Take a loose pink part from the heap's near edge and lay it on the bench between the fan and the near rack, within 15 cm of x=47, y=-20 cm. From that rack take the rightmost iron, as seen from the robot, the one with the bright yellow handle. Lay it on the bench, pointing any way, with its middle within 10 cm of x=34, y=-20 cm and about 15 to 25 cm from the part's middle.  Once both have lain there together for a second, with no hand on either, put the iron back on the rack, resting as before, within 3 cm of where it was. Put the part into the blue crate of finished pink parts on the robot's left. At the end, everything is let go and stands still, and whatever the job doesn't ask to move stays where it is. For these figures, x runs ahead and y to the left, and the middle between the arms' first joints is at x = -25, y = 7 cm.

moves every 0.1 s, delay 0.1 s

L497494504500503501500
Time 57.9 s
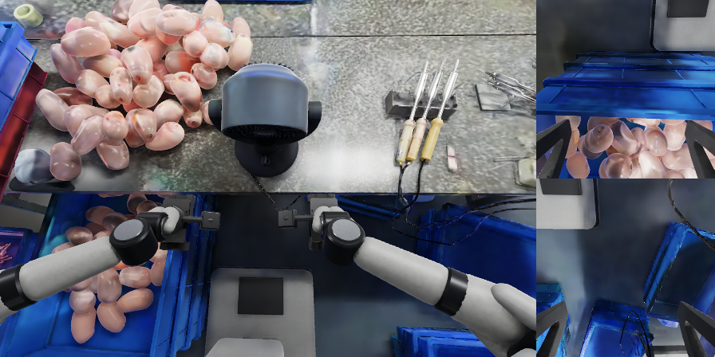C571 R531679277500600502502498600089e585592221 L442678276502600501497501400089e385590224

L493487509500506503500
L487475518502511505500
L482469523502514506500
L478464526502516508500e506469491
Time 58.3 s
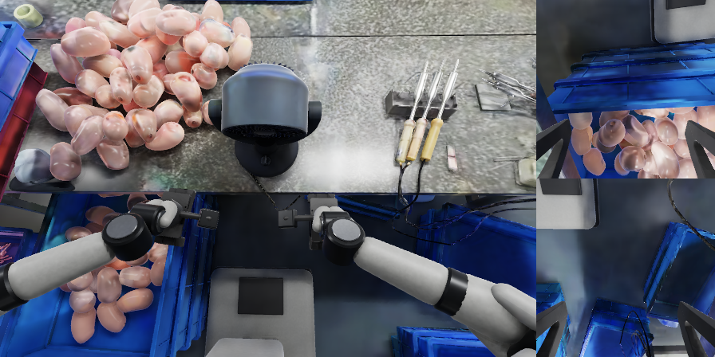C571 R531679277500600502502498600089e585592221 L441672280499600501483501401089e385586223

L477462529503516508500e507471492
L479460533504517508500
L480463535504518508500
L478469537504517508500
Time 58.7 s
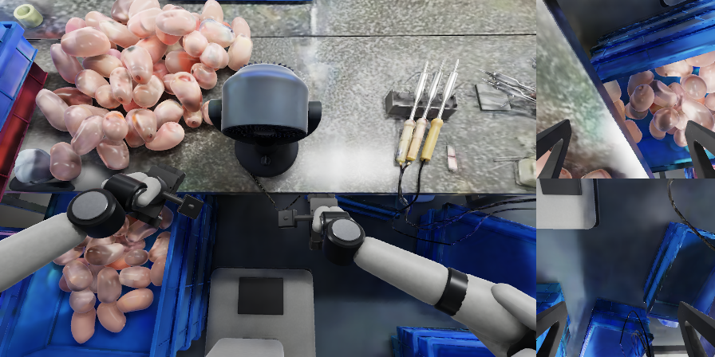C571 R531679277500600502502498600089e585592221 L433657292490599506459501409089e387577220

L479472539504516507500
L483478537504514506500
L485484534504512506500
L487487531503511505500
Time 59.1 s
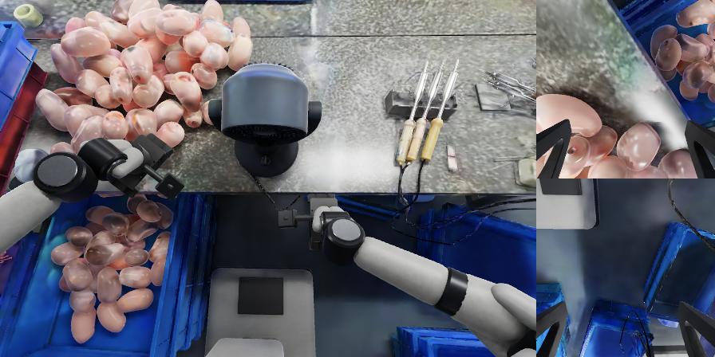C571 R531679277500600502502498600089e585592221 L426647307483597515439502421089e388576223

L487488532503511504500
L486491533503511504500
L487493533504511504500
L493496522503507502500
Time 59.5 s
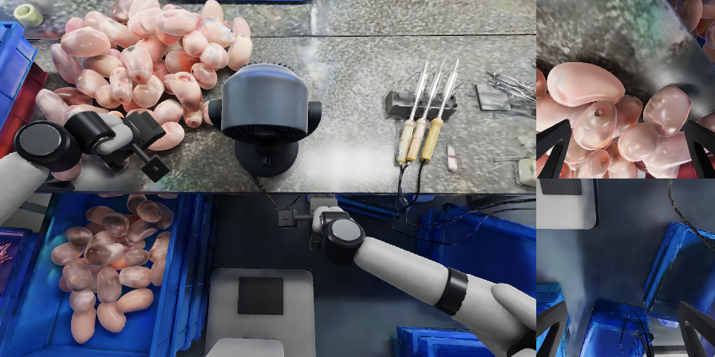C571 R531679277500600502502498600089e585592221 L420642320479595523427501432089e390578228

L495496519502505502500
L494495521503507502500
L493494522503506502500
L495496517502505502500
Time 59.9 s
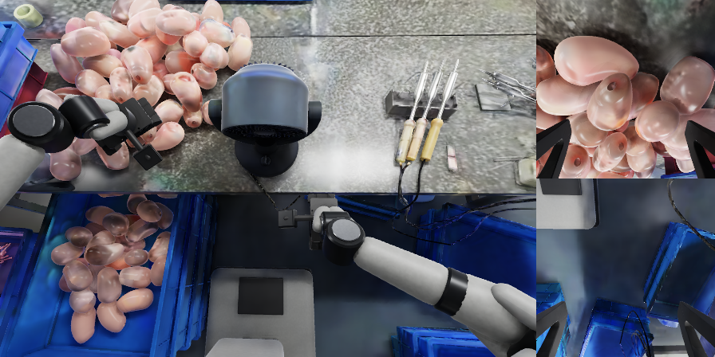C571 R531679277500600502502498600089e585592221 L417640329478593529420500439089e391580233

L497497514502504501500
L498498509501503500500
L497498508501502500500
L498498508501502501500
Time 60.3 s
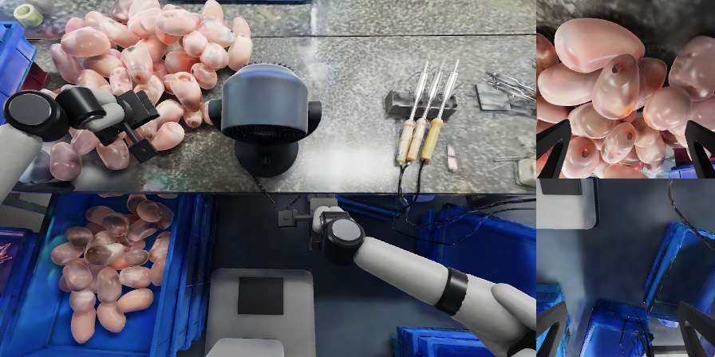C571 R531679277500600502502498600089e585592221 L415639333478592532417500444089e393582236

L498498507
L499498506501502500500
L498498506
L498498507501502500500
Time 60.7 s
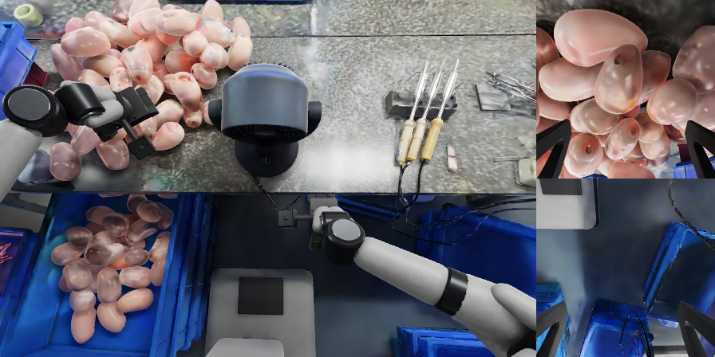C571 R531679277500600502502498600089e585592221 L415639336478592533416499446089e393582237

L498498507
L499498504
L500499502
hold
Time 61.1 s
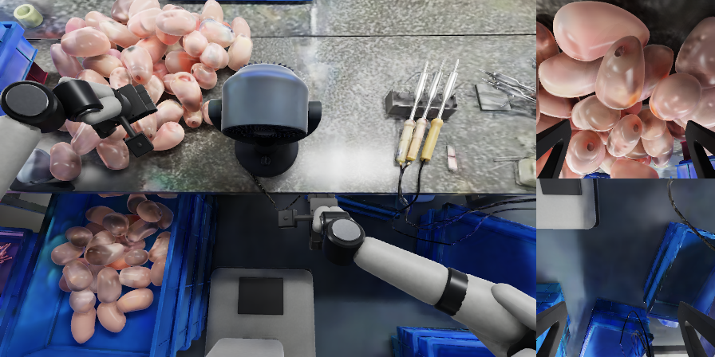C571 R531679277500600502502498600089e585592221 L414638337478592534415499447089e394583238

hold
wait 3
L500506503
L500513505
L500526507500499500491
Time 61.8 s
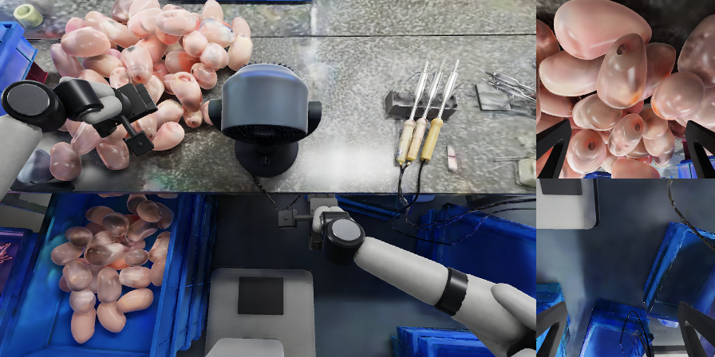C571 R531679277500600502502498600089e585592221 L414639338479591534415500447089e394584239

L501533509500499500491
L500533509499499500493
L499529508
L497525508
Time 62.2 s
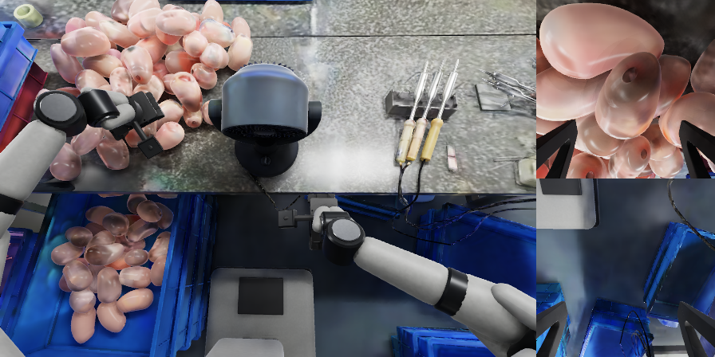C571 R531679277500600502502498600089e585592221 L414651342478591534415499447079e396589243

L496523508
L497518506
L498515504
L500508503
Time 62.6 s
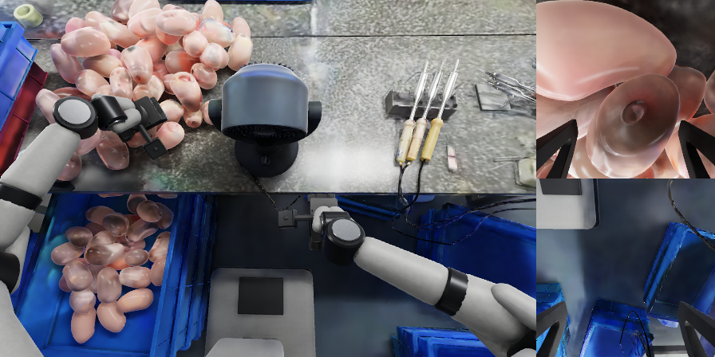C571 R531679277500600502502498600089e585592221 L412659345478591534416499446079e397594245

L500503502
L500501501500500500463
L500501500500500500463
L500501500500500500478
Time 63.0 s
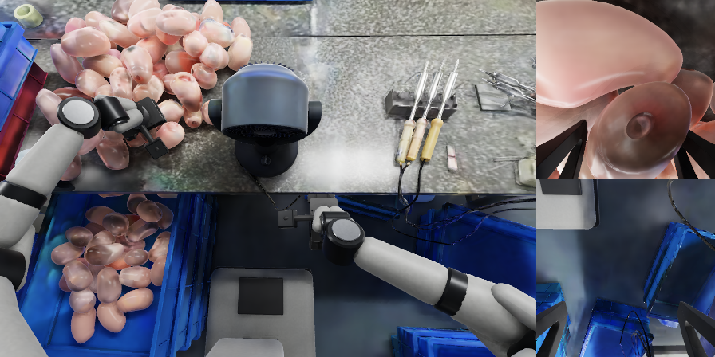C571 R531679277500600502502498600089e585592221 L412660345478591534416499446061e398595246

L500501500500500500483
L500501500500500500484
L500500500500500500485
L500500500500500500485
L501494498
L502487496
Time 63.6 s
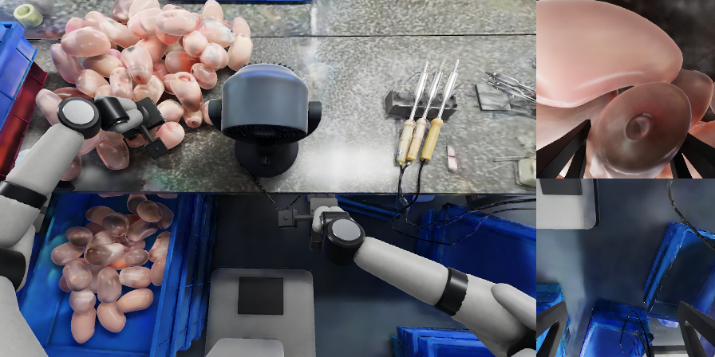C571 R531679277500600502502498600089e585592221 L412660345478591534416499446057e398595246

L504478494
L504470494
L501471496
L499475497
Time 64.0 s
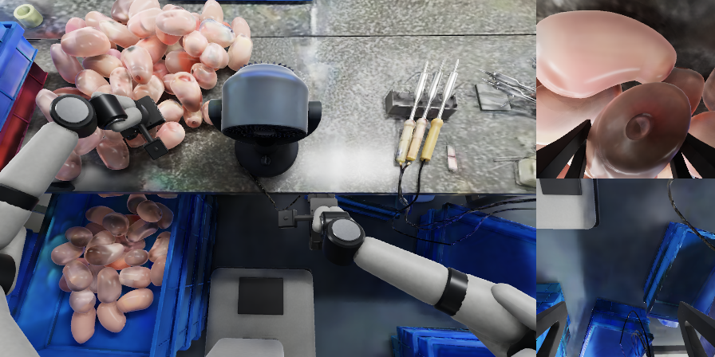C571 R531679277500600502502498600089e585592221 L414655343479592533415500447057e397592245

L499487498
L499493499
L499496499
L499495499
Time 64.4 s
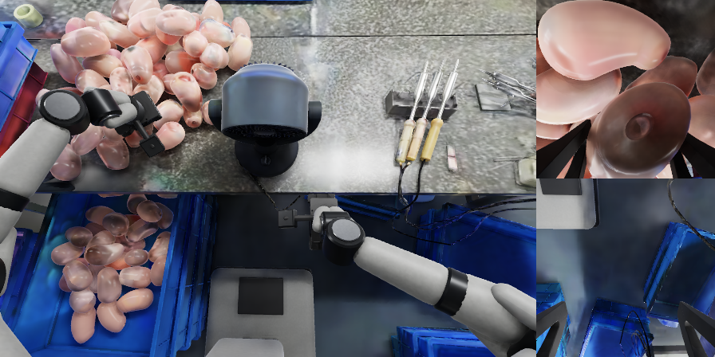C571 R531679277500600502502498600089e585592221 L414651343478592534415500447057e396590244

L499495500
L499495500
L500495500
L500496500
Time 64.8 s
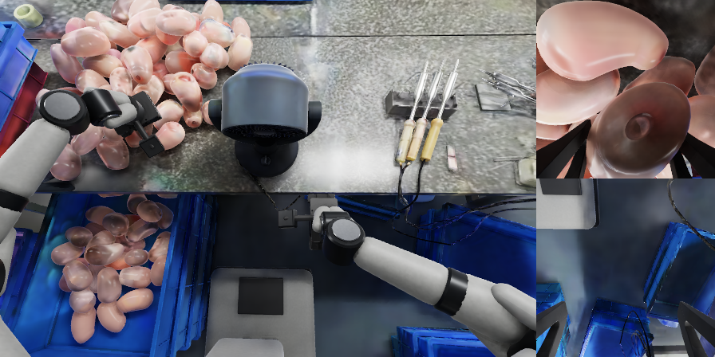C571 R531679277500600502502498600089e585592221 L414651342478592534415499447057e396590243

hold
hold
hold
L503501496501497499490
L508501491501494499490
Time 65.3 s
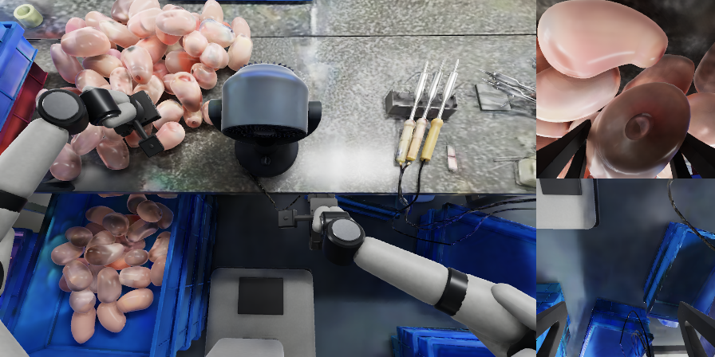C571 R531679277500600502502498600089e585592221 L414650342478591534416500446057e396589243

L515502483502490498490
L518503478502486497490
L520502474502485497490
L520501473503483498490
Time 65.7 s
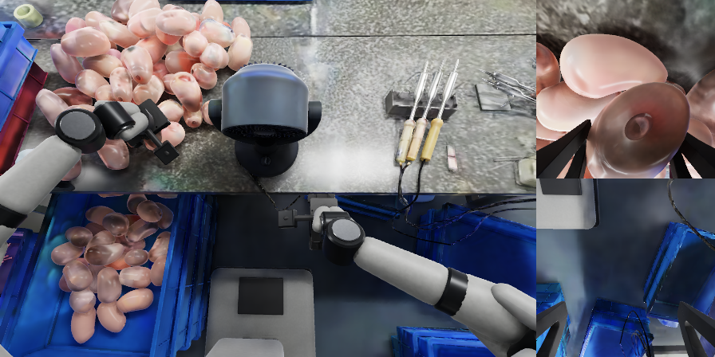C571 R531679277500600502502498600089e585592221 L421651335476592532426504433057e393587239

L513500484502490499490
L514502484502491498490
L516504479503485497490
L523512475503484497490
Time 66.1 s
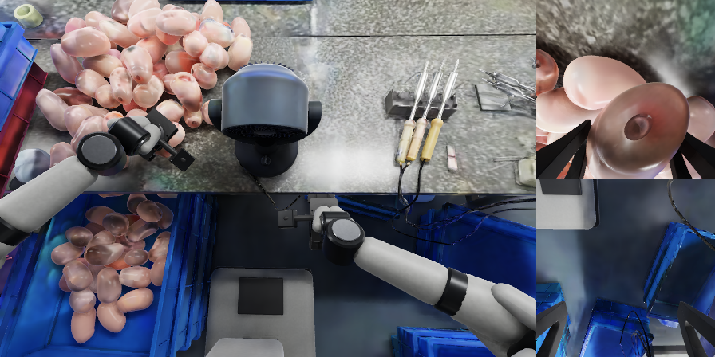C571 R531679277500600502502498600089e585592221 L427651326472591531441509420057e392586236

L519518479503483497490
L516524485503485497490
L514526489502488497490
L510521493502491498490
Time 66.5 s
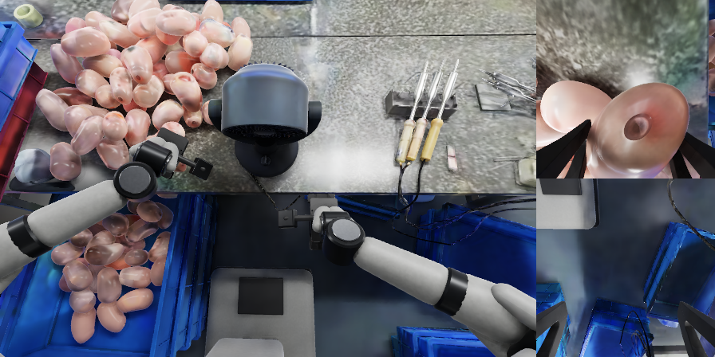C571 R531679277500600502502498600089e585592221 L432659318469591527463514408056e393589237

L508517496501495499490
L507515499501497499490e506504507
L505515499501497499490e506503507
L502512500
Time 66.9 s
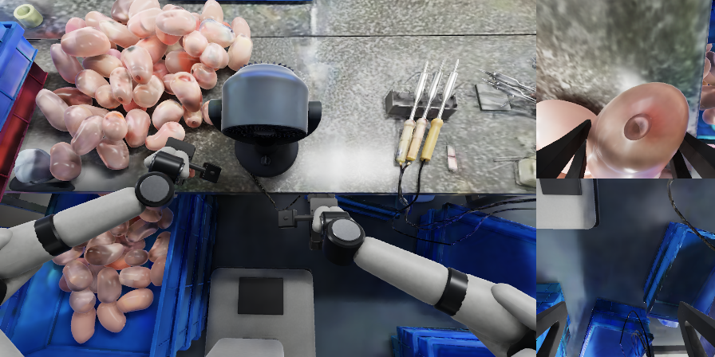C571 R531679277500600502502498600089e585592221 L435666315469592525471515406056e395592240

L502505503
L501506502
L500508502
L500508502
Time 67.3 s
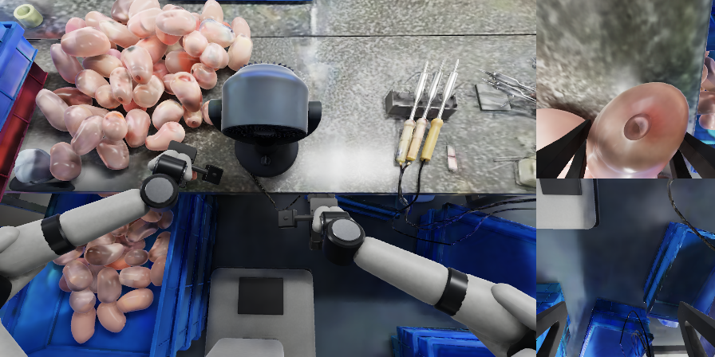C571 R531679277500600502502498600089e585592221 L435668315469592524472516405056e396593241

L500508502
L500507502
L500508502
L501506502
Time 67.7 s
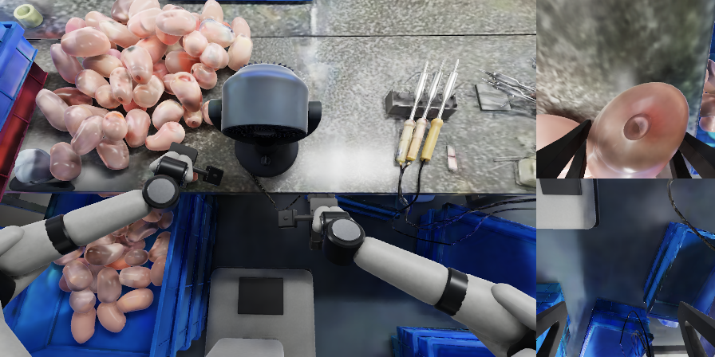C571 R531679277500600502502498600089e585592221 L435670315469592524472516405056e396594241

L501504502
L501502503
L500502502
L500502502
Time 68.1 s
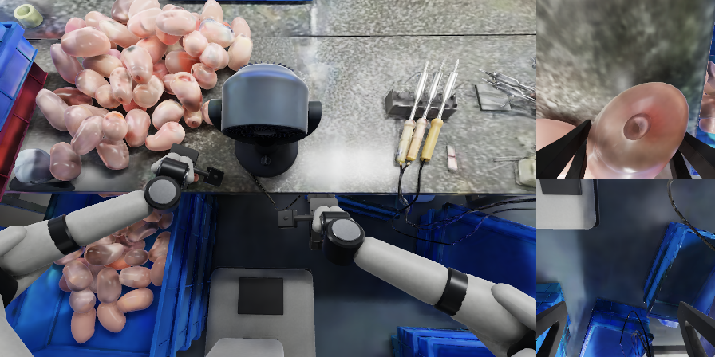C571 R531679277500600502502498600089e585592221 L435671315469592524472516405056e396595242

L500502502
L500501502
hold
hold
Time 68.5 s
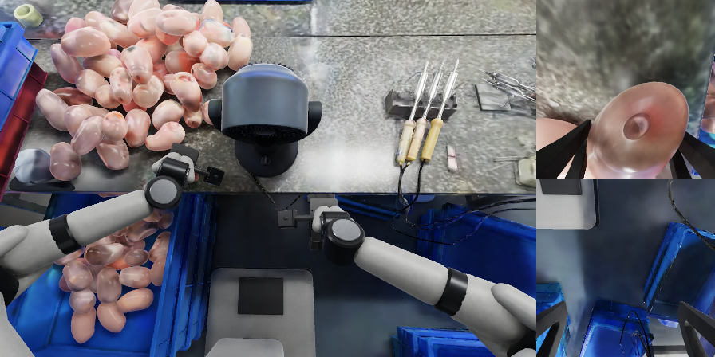C571 R531679277500600502502498600089e585592221 L436671315469592525472516405056e396595242

hold
hold
hold
R492497500500499501500 L500500499500499500520
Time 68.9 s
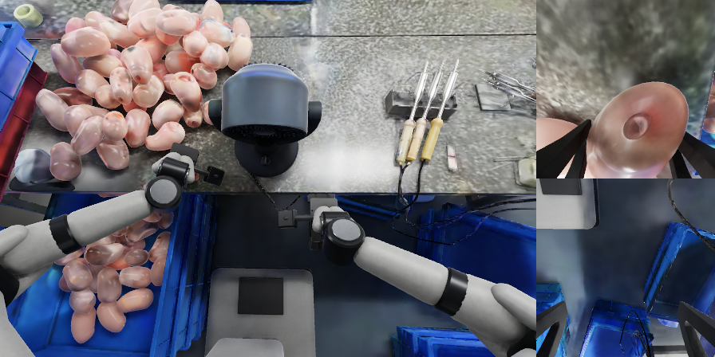C571 R531679277500600502502498600089e585592222 L436671316469592525472517406056e396595242

R483494501501499502500 L500500499500499500520
R472491501502498504500 L500500499500500500515
R464487502502497506500
R468488503502498505500e490497515
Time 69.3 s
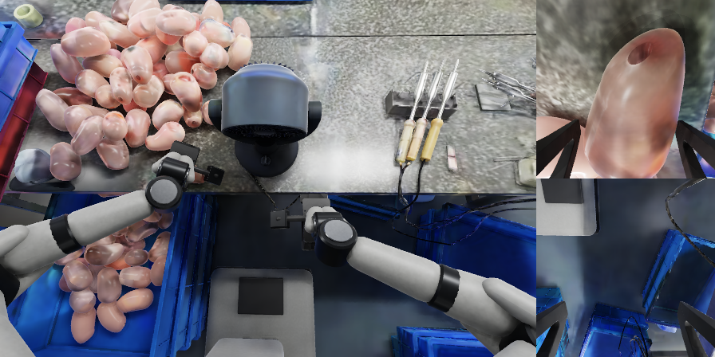C571 R524677276496600503500497600089e584593224 L435671316469591526472517405075e396595242

R469489502502498504500e489495517 L502495498
R469488503503498503500 L504489496
R465487504503497505500 L506485494
R463486503502497506500 L507477492
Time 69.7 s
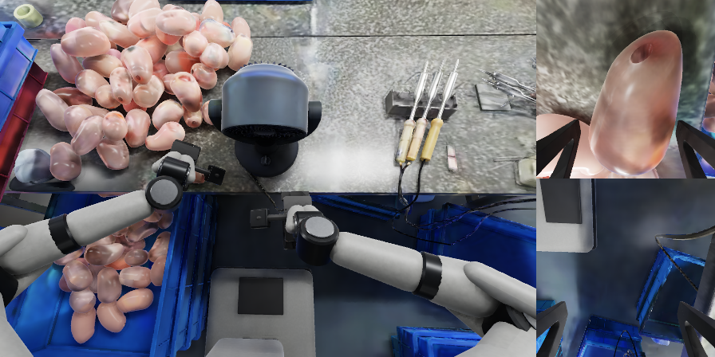C571 R511672277490599505497494600089e580594231 L437669316469591527471518406075e396594242

R462487502502497505500e486503520 L504471490
R462489500502497505500e484501520 L504468489
R464487503503497505500 L489473490
R466487504502498505500 L475478490e490476476
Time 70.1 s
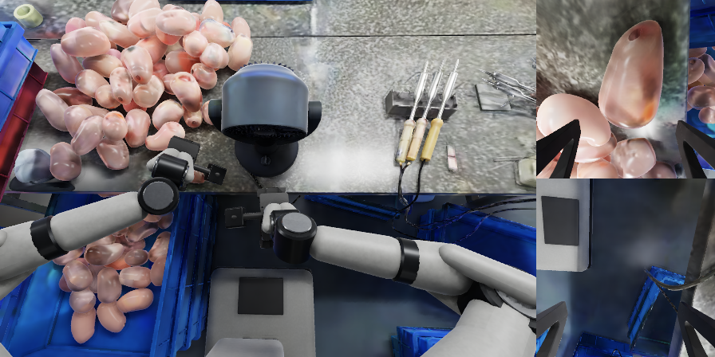C571 R498668278483598507494491599089e576596238 L439659313469591527471518406075e396588240

R465487504502498505500 L465480491e488476471
R465490504502499505500 L463483494
R465491504502499505500e479504519 L464489494
R465490505502499505500e478501518 L463492494
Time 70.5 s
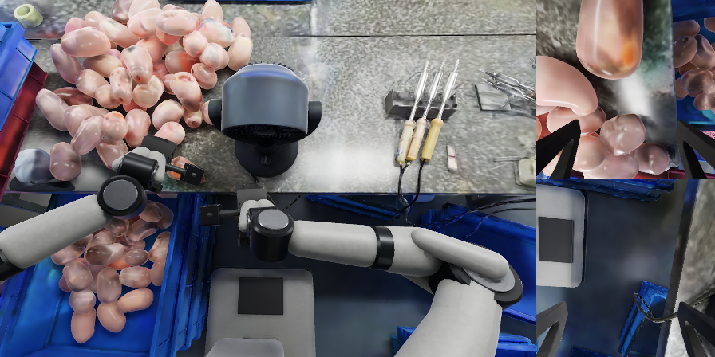C571 R483663280476596510492487599089e569600246 L426651310469591526471517406075e391580229

R478491505502499503500 L477495495
R477492506501500504500 L477495495
R474492512501503504500 L472494495
R465490512502502505500 L462491495
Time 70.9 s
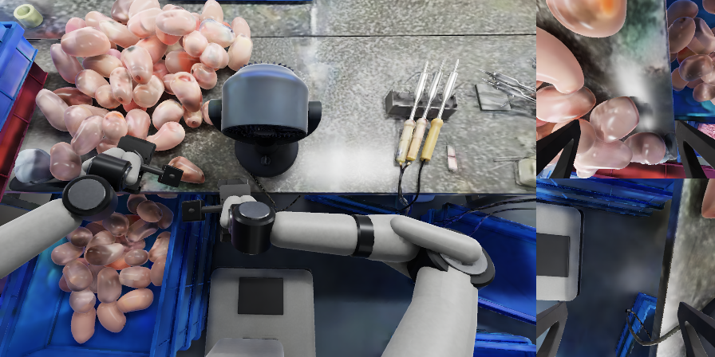C571 R473659283471595513493484599089e562601251 L415649308469591526471517406075e388577221

R476495504500500504500e484500510 L472494496
R479496508500502504500e485499508 L474494496
R477493519502505504500 L470494495
R469491519502505505500 L461492495
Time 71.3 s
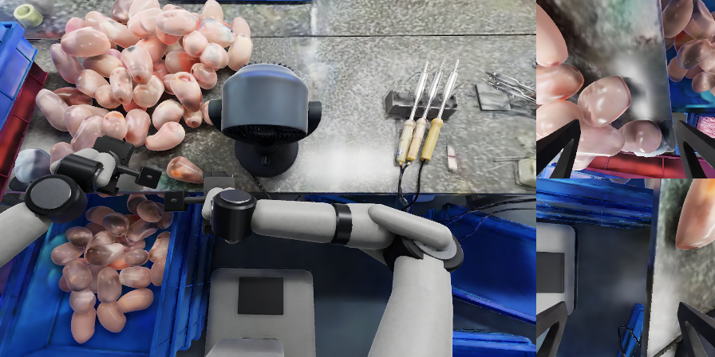C571 R463657288466593515497483598089e555604256 L404647307469591526470517406075e386574214

R479495509501503504500 L470494496
R482499512500504504500 L475494496
R480499522500507504500e480506507 L472494495
R475496526501509505500e475506508 L463492494
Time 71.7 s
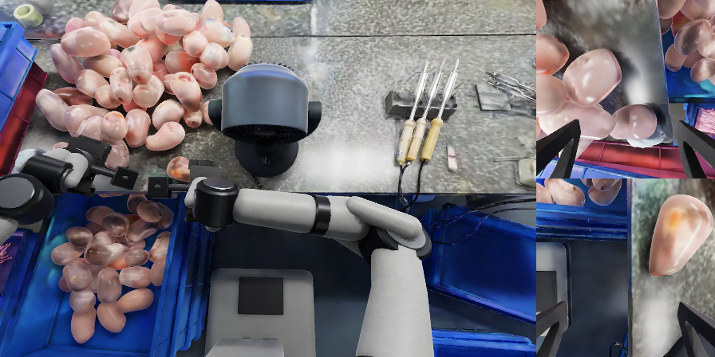C571 R454655295462591519505481598089e547608259 L393644306469591527470517406075e386572209

R482496514500505504500 L472494495
R484495512500504504500 L479496496
R487500514500505503500 L480497497
R486499514500505503500 L479496497
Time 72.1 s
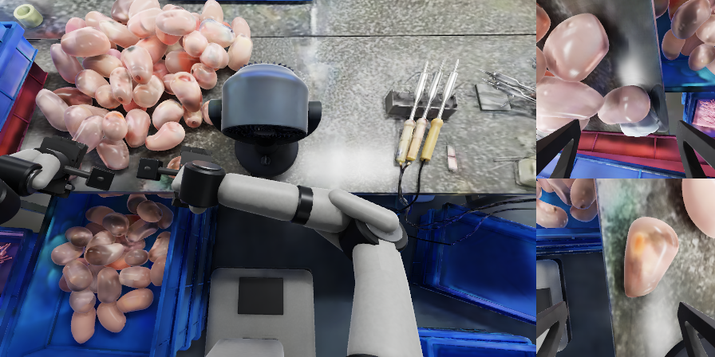C571 R448654302460588524514481597089e540610261 L382642305468591526471517406075e385570205

R487498511500503503500e489498503 L481497496
R491498511501503502500e492495502 L487497497
R494498507 L491499498
R493497504501501502500 L492498498
